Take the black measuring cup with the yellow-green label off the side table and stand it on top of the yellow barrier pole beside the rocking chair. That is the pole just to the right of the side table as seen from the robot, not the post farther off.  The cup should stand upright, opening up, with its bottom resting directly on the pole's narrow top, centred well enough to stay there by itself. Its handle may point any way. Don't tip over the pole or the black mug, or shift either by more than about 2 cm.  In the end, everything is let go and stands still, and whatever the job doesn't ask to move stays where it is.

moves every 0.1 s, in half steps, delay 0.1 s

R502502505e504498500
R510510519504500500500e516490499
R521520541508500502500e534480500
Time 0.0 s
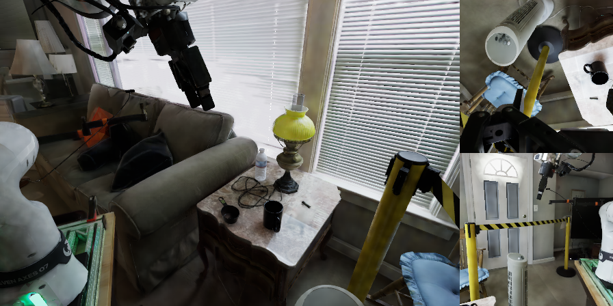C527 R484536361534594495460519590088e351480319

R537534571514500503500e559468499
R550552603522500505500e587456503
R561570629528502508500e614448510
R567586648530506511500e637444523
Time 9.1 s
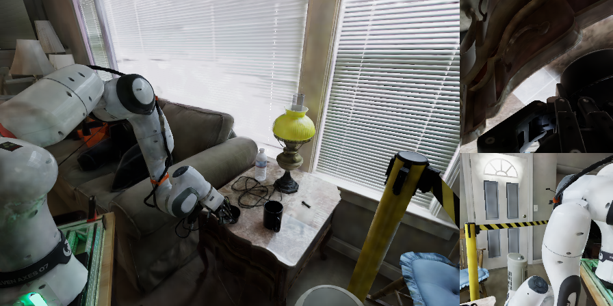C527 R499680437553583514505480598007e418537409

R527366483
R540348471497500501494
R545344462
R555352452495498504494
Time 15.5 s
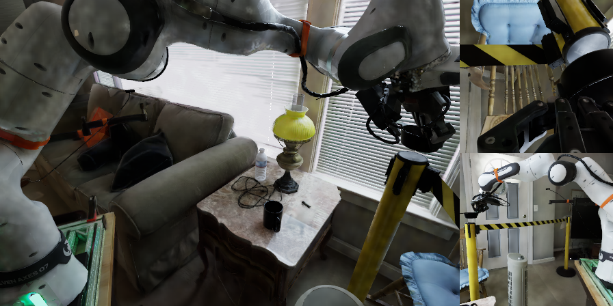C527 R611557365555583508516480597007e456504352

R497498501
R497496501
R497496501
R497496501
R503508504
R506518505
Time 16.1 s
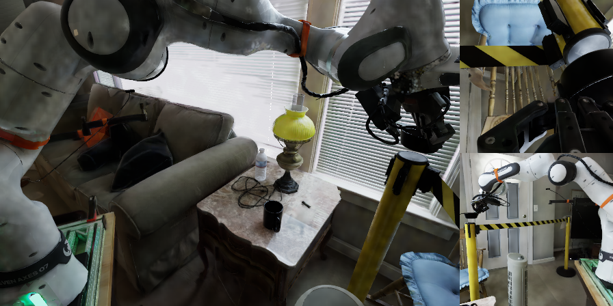C527 R611557365555583508517480597007e456503352

R511526506
R515528506
R519524503
R521524502
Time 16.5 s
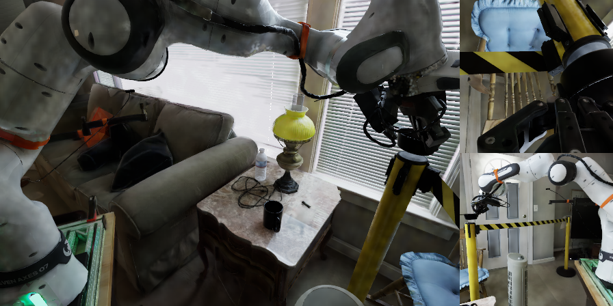C527 R610560366554584508517480597007e456504352

R522524500
R523522499
R523522499
R522520498
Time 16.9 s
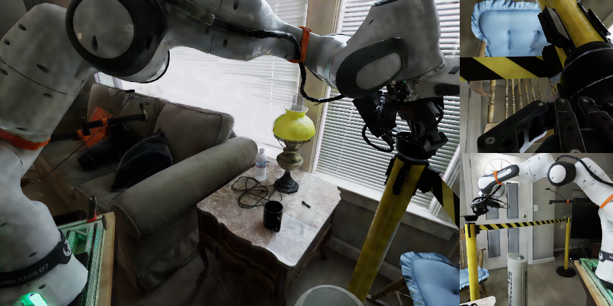C527 R610563366553584508517480597007e457505352

R521516500
R519510499
R519508499
R517506498
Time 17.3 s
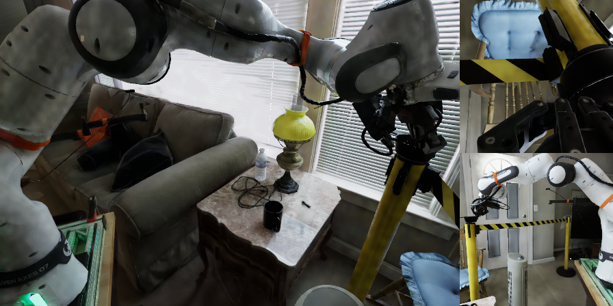C527 R611564366553584508517480597007e457505352

R517506498
R517506498
R513504498
R510502498
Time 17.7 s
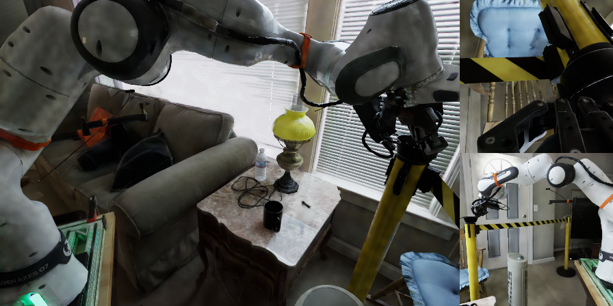C527 R612564366555583508517480597007e458506352

R507502499
R506502501
R504502500
hold
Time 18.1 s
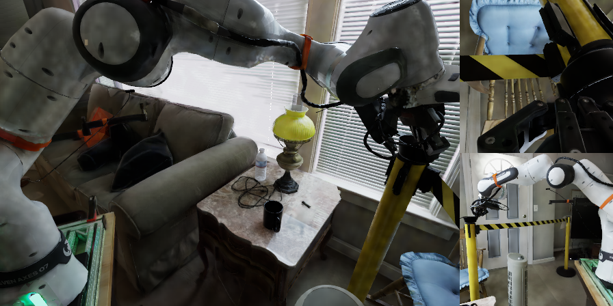C527 R613564366556583508516480597007e458507352

hold
hold
hold
R497502501
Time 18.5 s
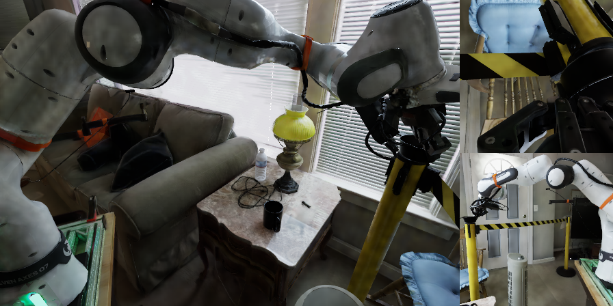C527 R613564366556583508516480597007e459507352

R497502501
R497502501
R496502500
R496502500
R496502500501502503524
R496500500501502503524
R497500501501502503523
R500494500500502500514
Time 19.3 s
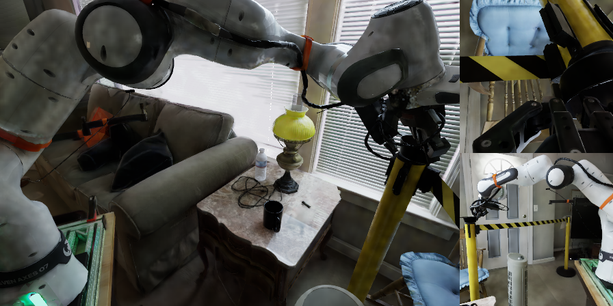C527 R613565366555583508516480597020e459507352

R502490501501502498506
R502488501
R494478499
R488470496
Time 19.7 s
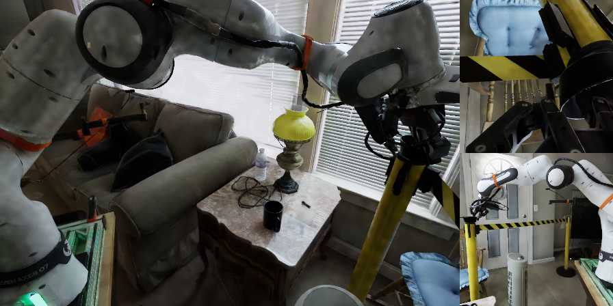C527 R613564366555583508516480597030e458507352

R473446495
R459426492
R447412490
R434408488
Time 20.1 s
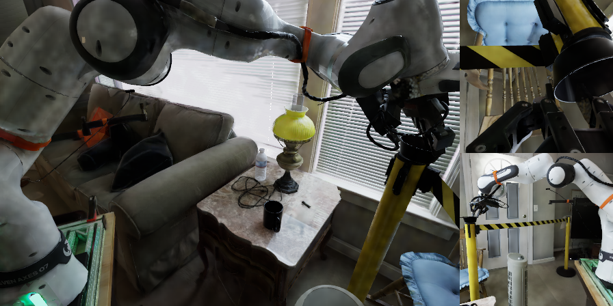C527 R612556366557582509516479596030e456504352

R436428489
R441452487497502505500
R453480486496502507500
R464500488495502504500
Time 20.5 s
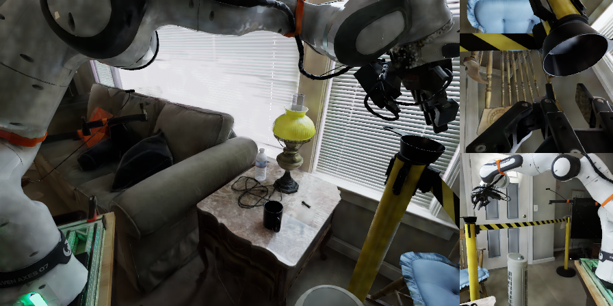C527 R607544366556582510516478596030e452498351

R471508487495502504500
R474510489494502503500
R478506491495502502500
R478504491
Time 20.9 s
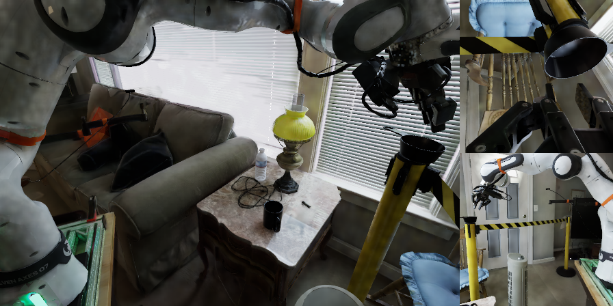C527 R606545366555583510516478596030e451497351

R479502493
R483506493
R492508494
R498510495
